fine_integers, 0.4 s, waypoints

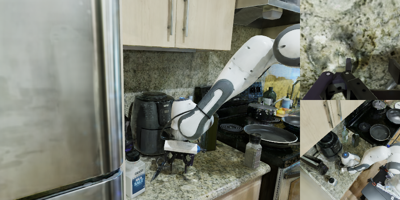R 498 239 15, 0 0 -100, 59 81 0, 63. Camera -160 655 522, 91 -37 -21, -37 -93 1
49780,23939,1467,-9685,-29844,55,6301

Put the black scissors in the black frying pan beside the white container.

51250,26217,5919,-10574,-29537,46,6356
